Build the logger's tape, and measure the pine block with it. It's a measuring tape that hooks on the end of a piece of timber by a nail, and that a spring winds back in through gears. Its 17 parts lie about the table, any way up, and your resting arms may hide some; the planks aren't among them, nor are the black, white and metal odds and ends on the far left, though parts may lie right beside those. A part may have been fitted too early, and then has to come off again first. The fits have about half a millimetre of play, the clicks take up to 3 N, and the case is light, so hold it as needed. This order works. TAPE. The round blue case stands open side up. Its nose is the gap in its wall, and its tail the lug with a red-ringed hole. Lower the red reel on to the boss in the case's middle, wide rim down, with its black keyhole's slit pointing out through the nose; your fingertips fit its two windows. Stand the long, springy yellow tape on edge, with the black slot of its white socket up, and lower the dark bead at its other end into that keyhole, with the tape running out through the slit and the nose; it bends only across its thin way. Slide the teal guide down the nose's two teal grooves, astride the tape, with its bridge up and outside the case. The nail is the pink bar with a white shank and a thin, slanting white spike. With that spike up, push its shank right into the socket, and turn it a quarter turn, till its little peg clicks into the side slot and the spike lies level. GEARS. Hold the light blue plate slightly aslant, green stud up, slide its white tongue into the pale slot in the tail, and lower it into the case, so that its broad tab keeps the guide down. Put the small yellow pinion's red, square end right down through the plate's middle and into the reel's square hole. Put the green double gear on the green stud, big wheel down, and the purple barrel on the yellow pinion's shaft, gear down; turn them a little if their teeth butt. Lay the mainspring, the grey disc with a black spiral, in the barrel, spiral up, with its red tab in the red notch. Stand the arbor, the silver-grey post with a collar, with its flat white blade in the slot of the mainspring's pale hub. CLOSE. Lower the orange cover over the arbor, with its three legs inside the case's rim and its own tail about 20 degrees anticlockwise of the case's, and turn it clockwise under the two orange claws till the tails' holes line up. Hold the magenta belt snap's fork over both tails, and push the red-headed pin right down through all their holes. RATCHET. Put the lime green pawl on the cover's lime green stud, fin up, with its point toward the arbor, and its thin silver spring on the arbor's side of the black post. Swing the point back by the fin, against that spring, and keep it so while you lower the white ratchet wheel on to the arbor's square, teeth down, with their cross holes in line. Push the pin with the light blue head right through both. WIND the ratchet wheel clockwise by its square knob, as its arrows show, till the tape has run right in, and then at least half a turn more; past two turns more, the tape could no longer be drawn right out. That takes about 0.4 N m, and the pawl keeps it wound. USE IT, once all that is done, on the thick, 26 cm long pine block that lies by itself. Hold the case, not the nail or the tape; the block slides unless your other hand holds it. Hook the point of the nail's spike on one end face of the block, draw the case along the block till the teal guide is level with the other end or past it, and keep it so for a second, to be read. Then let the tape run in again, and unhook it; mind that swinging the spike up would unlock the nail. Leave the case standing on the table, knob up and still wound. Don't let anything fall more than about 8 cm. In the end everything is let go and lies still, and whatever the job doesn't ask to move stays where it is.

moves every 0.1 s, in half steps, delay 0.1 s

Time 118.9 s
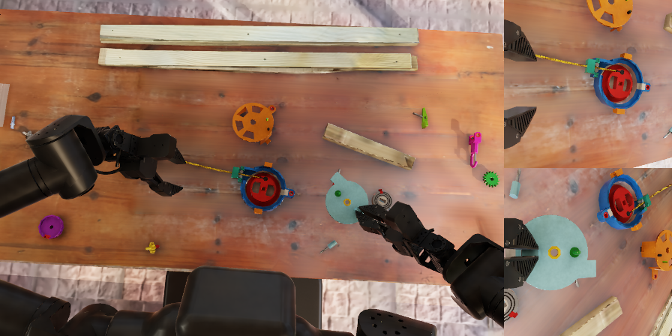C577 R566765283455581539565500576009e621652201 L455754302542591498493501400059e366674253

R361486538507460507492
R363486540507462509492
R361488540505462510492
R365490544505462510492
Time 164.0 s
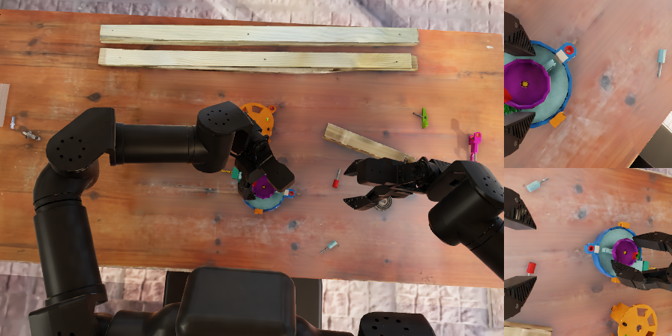C577 R558752296459591503506500600059e625674218 L507773298517597480421501438071e419683293

hold
R504504500500508498500 L498480502
R510508499500516496500 L498462502
R522512496497532492518 L462450505498480496488
R532516495495544488517 L424448507495462494488
R543522492494550482513 L392456509493450493491
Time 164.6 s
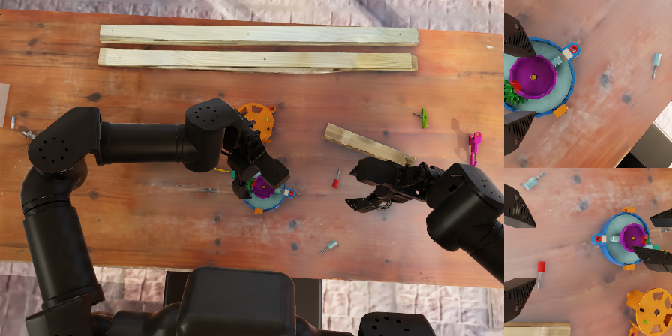C577 R562755295464593508525501597067e625673217 L501766299520596480428501431066e411680290

R553528491492554479505 L382460506493446489500
R569540486488540475500 L372468509495442488500
R583546487483526471500 L376468507497444488500
R579546489483502471500 L386470506497448490500
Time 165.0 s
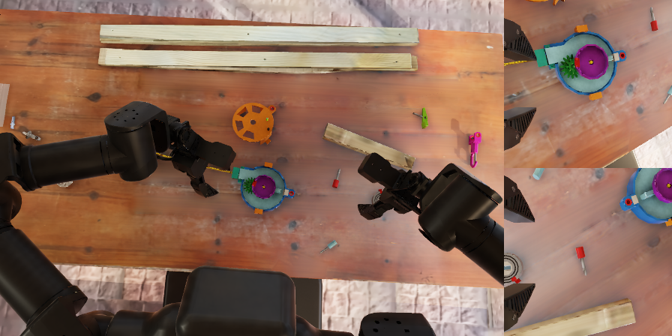C577 R576762292485598510556500583076e625676220 L476758301534593487462501408060e383679275

R565544490484478477500 L398472507497452490500
R541534484487476485500 L428480506499468492500
R523524484491482491500 L454488506502480496500
R509510493498490496500 L482492502500490498500
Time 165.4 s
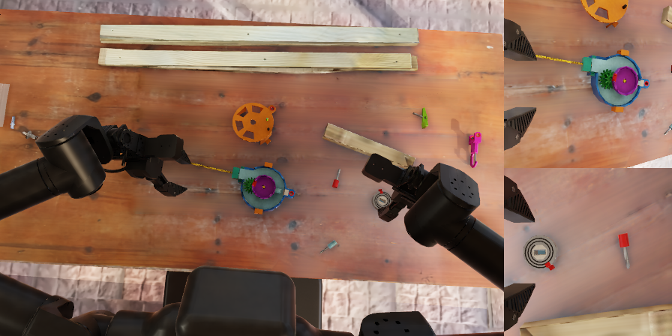C577 R589769291500600500547500588076e624681223 L457754302541591497490501400060e367679255

R502504496 L496496500
hold
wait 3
R498512500
R496522500
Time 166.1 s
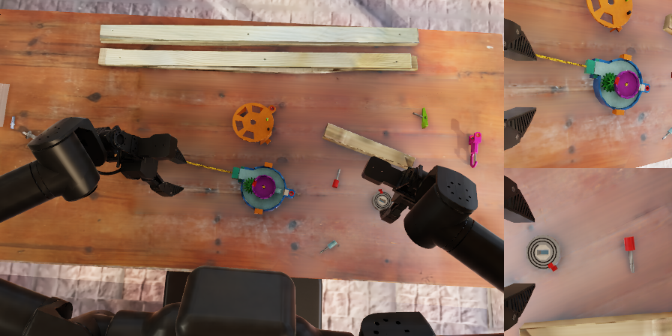C577 R589770291501600500544500590076e624681223 L455754302542591498493501400060e366679253

R496536498
R496542496
R497536494
R500528496
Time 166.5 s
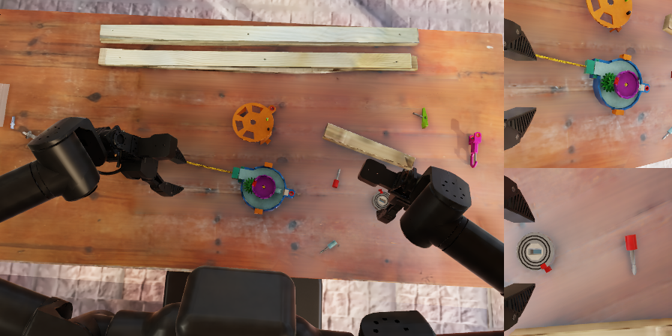C577 R589776291501600500544499590076e624684224 L455754302542591498493501400060e366679253

R500518498
R500512498
R500506500498500500460
R500504500498500500460
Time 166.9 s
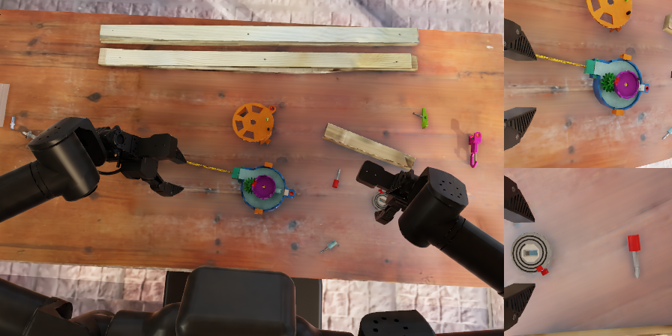C577 R589779291501600500544500590072e623685224 L456754302542591498493501400060e366679253

R500502500500500500460
R500500500500500500460
R500500498500500500460
R500500500500500500460
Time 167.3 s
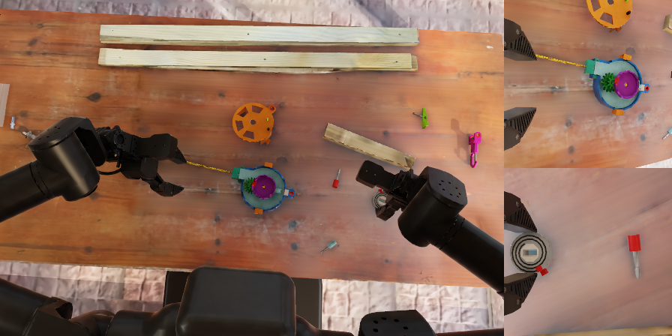C577 R589779291501600500544500590052e623685225 L456754302542591498493501400060e366679253

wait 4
R500484500
R500468500
R471454509508488499490
R441450513514476497490
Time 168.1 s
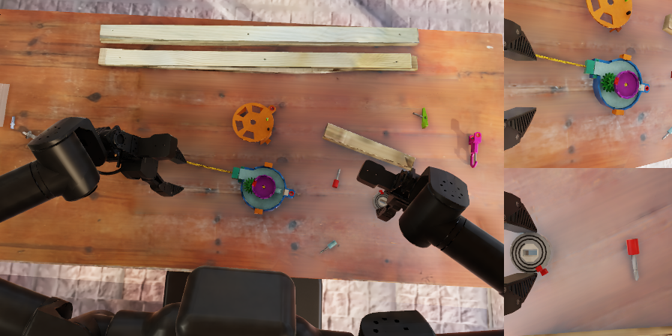C577 R588776290501600500543500590052e623685225 L456754302542591498493501400060e366679253

R405460514514462497490
R381472514516454497490
R369480511512450497490
R370480509508450495490
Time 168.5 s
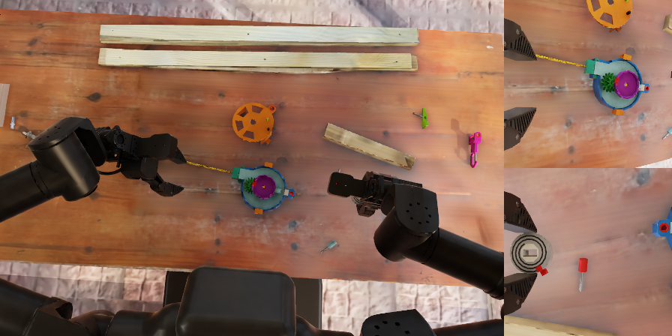C577 R569768294503599511516489598052e621689232 L456754302542591498493501400060e366679253

R375478513506450495490
R375476515501450494490e446526593
R375476517497450494490e436520596
R375484513494450497490
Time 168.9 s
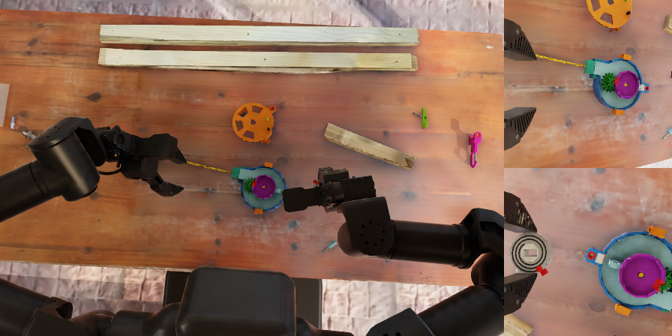C577 R543763296502599514480487597052e611694250 L456754302542591498493501400060e366679253

R379480521492450497490
R377482521488452495490
R391490520488458497490e420482575
R403496518488464501490e431478560
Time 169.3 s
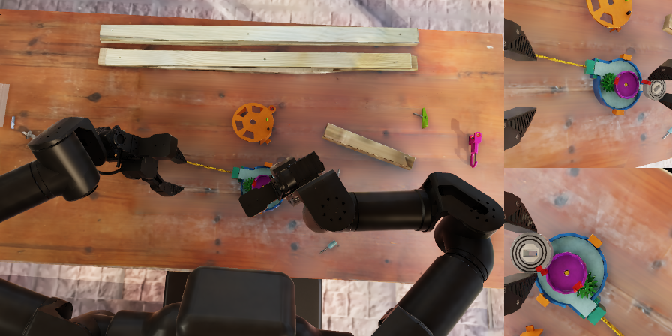C577 R517761298501600505446497584052e596695267 L456754302542591498493501400060e366679253

R451510516494482501490
R485524509
R500522500
R500508498e498494504
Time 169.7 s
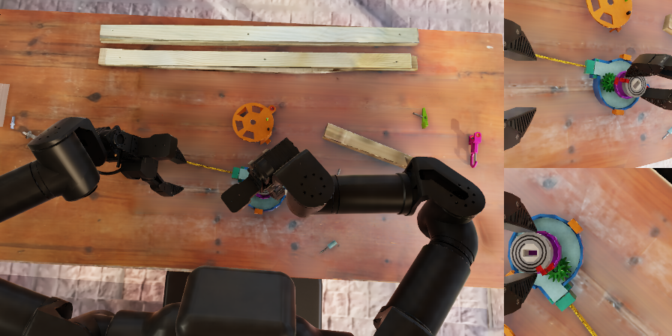C577 R508763300501600501437500578052e589693273 L456754302542591498493501400060e366679253

Re498490504
R500498504
hold
hold
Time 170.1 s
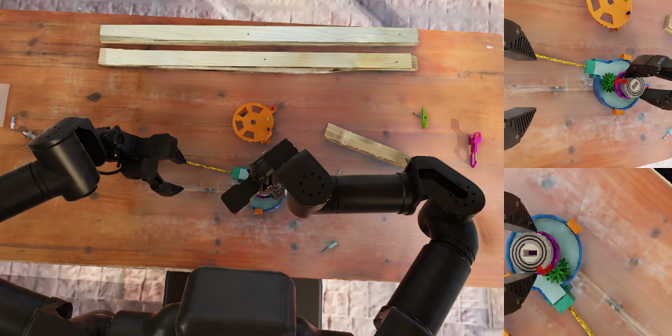C577 R508764300501600501437500577052e589693273 L456754302542591498493501400060e366679253

R500506500
R498512500500498500490
R500516500
R500516500
R500510500e498490504
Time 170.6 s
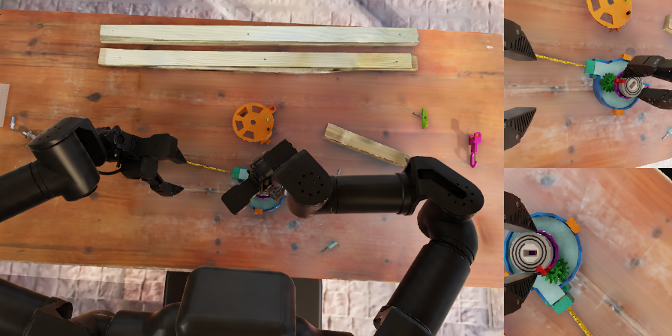C577 R508766300501600501436500577052e589693273 L456754302542591498493501400060e366679253

R500504500e498488504
hold
hold
hold
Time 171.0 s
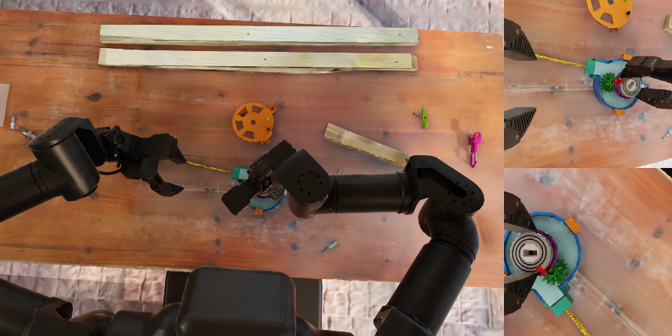C577 R508767300501600501436500577052e589692273 L456754302542591498493501400060e366679253

R500504500
R502508498
R502506498
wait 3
R500502500500500500514
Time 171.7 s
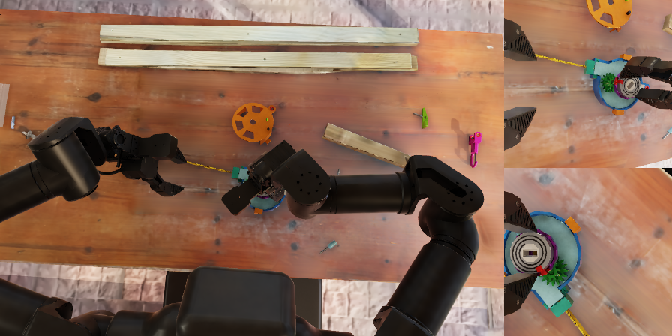C577 R508768300501600501436500577052e589692273 L456754302542591498493501400060e366679253

R500502500500500500512
R500502500500500500509
hold
hold
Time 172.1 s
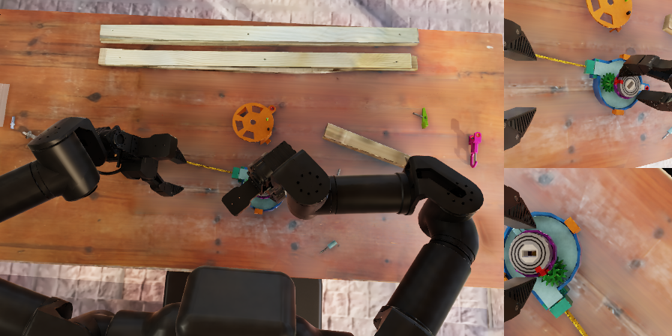C577 R508768300501600501436500577062e589692273 L456754302542591498493501400060e366679253

hold
hold
R500482500 L482502506500502502472
R502464500 L467504509501502506472
R538454497495518508500 L431512520501502512480
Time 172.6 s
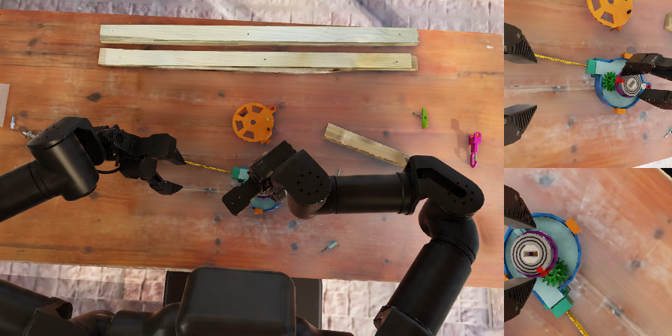C577 R508766300501600501436500577062e591692272 L454754303541591497492501400047e365679252

R576456493489534517500 L408516528501506516492
R608466493488546523500 L389520534502506520500
R622472489486552527500 L379522537502506522500
R630474489488554529500 L375522537502506522500
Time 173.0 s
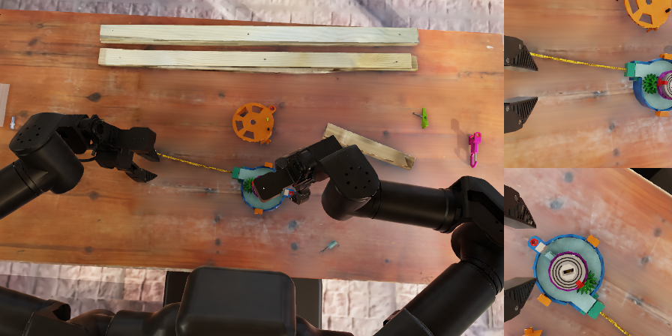C577 R525759298487599494458500591062e606689258 L434757309529596497486501401033e364680248

R632474490492556529500 L373522537504506522500
R622476491496550526500 L373522537504506522500
R610480492498544522500 L371522535502506522500
R580486495497532514500 L371522535502506522500
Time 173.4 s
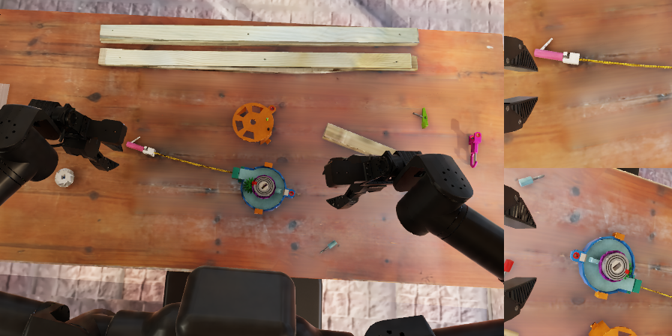C577 R549754296464593498493499600062e623681229 L408761317512599499480502402033e362680245

R554492497499520508500 L371522535504506522500
R522496498501508506500 L371522535504506522500
R510500497 L372524533504508522500
L372524533504508522500
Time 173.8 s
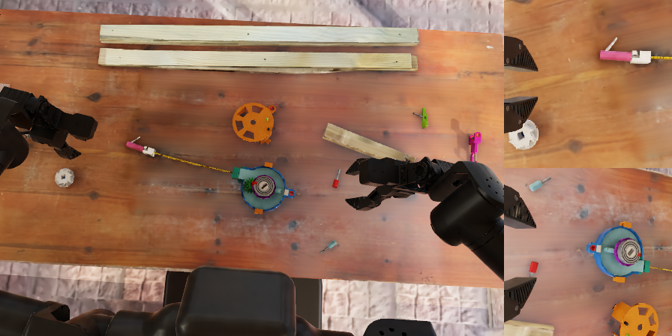C577 R559752296459591503506500600062e625674217 L382764325497600503473502404033e363681246

L370524533504506522500
L382522528504504522500
L396520523504504518500
L427516514501504512500
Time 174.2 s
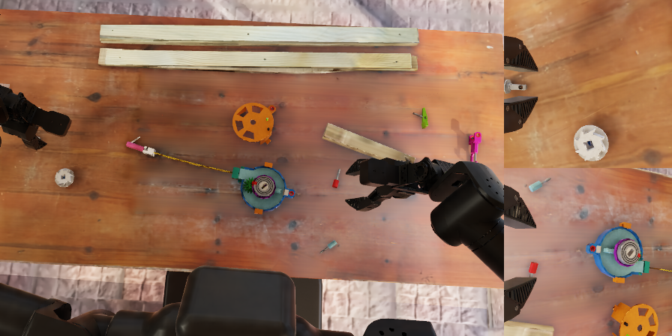C577 R559752295458591503506500600062e625674217 L357768333482598508467502406033e365681251

L448512507501502510500
L476508500
L490504495
L496504496
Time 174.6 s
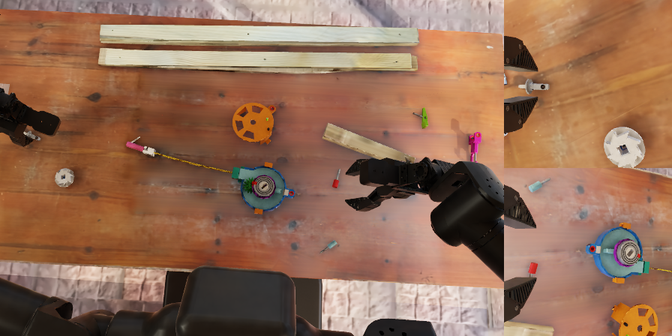C577 R559752295458591503506500600062e625674217 L349769335477597510465502406033e366681253

L496504496
L498504496
L498504496
L498502496
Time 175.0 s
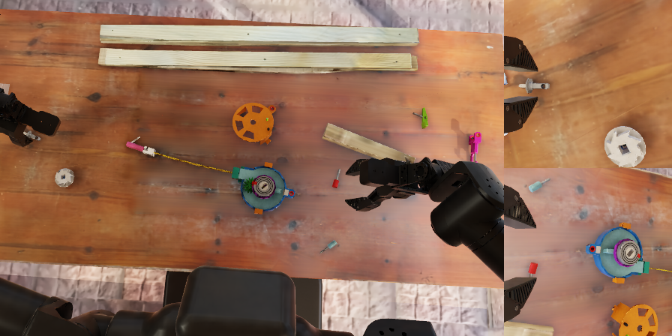C577 R559752295458591503506500600062e625674217 L349769335477597510466501406033e366681253

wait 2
L498506498503498510500
L500508498506498520500
L510518497511502535500
L510522497518502551500
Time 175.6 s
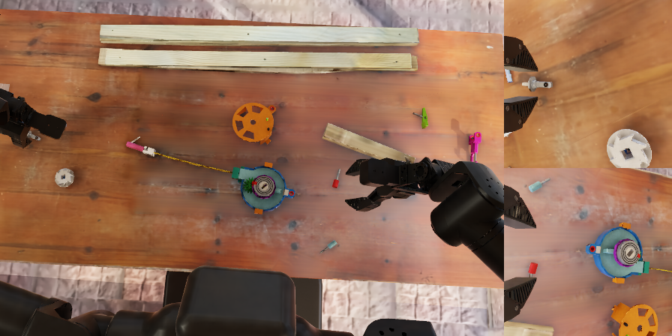C577 R559752295458591503506500600062e625674217 L347770335465593513467501406033e365682251

L519530492516504549500
L517534492514502543500
L504534496506500526500
L492536497499502506500
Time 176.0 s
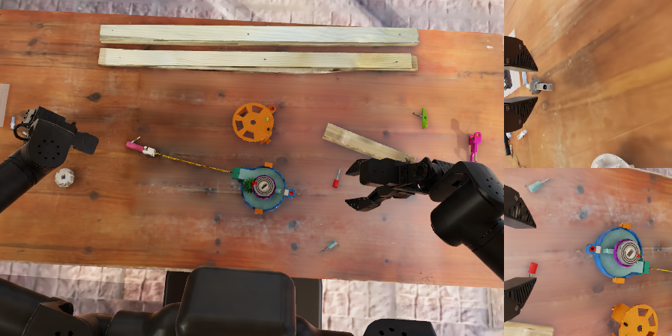C577 R559752295458591503506500600062e625674217 L348775335436573524466501406033e366685252

L482518504
L492508501
L500504502500500500467
L500502500500500500467
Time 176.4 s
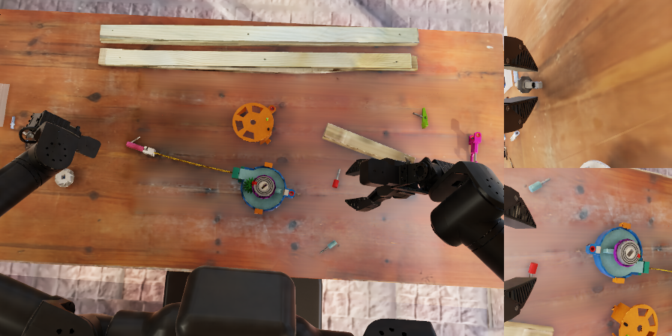C577 R559752295458591503506500600062e625674217 L346778336435572524465500406028e367687254

L502500500500500500477
L502500500500498500491
L500500500500498500491
L500500500500500500491
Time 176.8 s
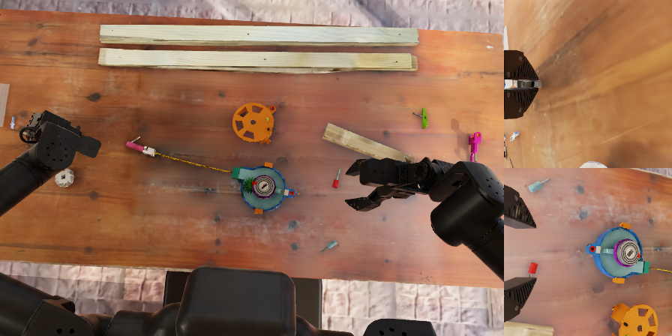C577 R559752295458591503506500600062e625674217 L346778336435572524466500406009e367687254

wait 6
L500482500
L502464500
L542454494500494482491
L581454487501488466491
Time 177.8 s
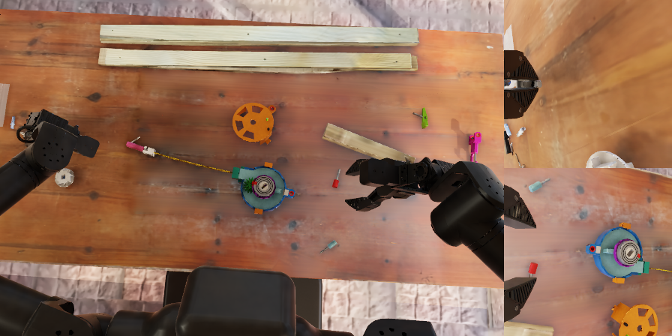C577 R559752295458591503506500600062e625674217 L347775334436574522467500406009e366686252

L613462486504484455491
L629474479503480448491
L632474476503480448491
L631472479506482449491
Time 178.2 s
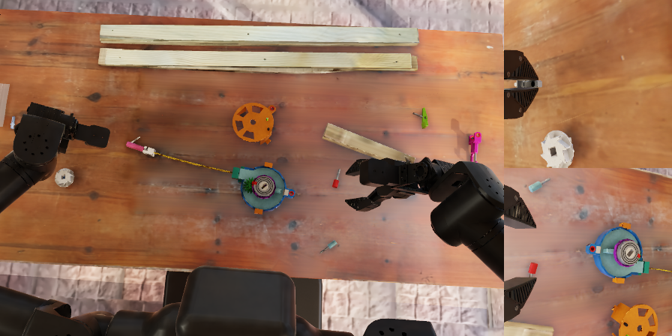C577 R559752295458591503506500600062e625674217 L371770328463592515482508402009e363683247

L632476476506484449491
L630476475506484449491
L630474475506484449491
L628474475504482451491
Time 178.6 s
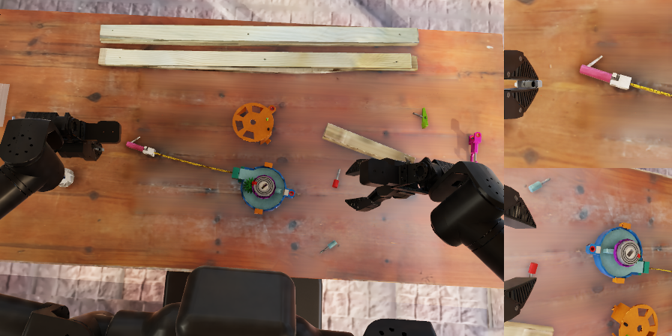C577 R559752295458591503506500600062e625674217 L399766322498599514501514401009e362682243

L628476473504482453491
L628478473506484455491
L626480469506484457491
L626480469504482459491
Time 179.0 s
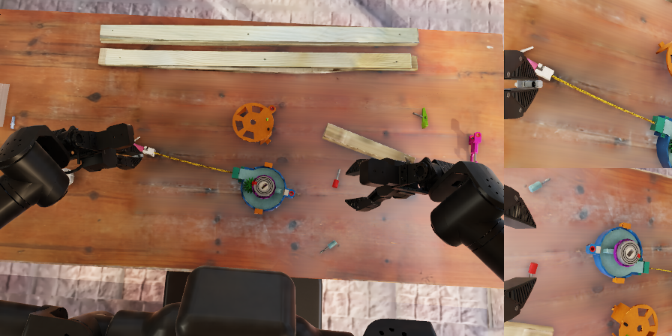C577 R559752295458591503506500600062e625674217 L427762316531593520520514403009e360681239

L628480469505482463491
L628480469507482465491
L629480465507484463491
L629484463505484463491
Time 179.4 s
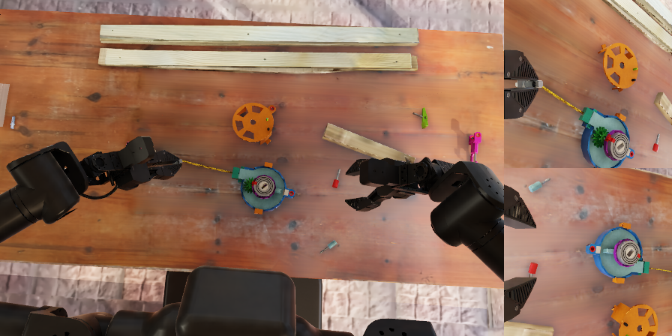C577 R559752295458591503506500600062e625674217 L455757310552580531538511408009e360682239

L629490461505482467491
L631494456505482469491
L633498454508482471491
L633502454508482473491
